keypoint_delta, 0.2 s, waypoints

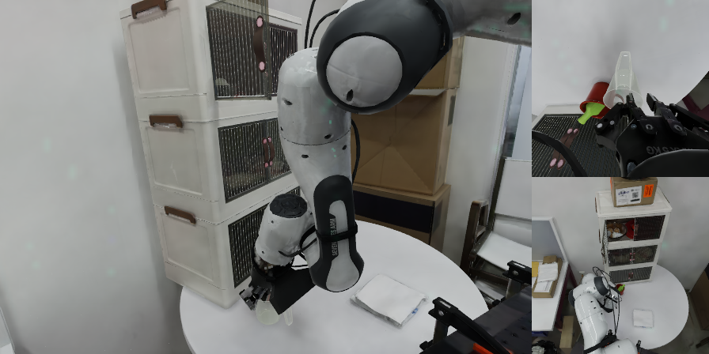R -52 516 626, -23 91 36, -74 8 -66, 35. Camera 591, -2 28 96, 100 6 0

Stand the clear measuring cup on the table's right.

R500499500497500497504499503
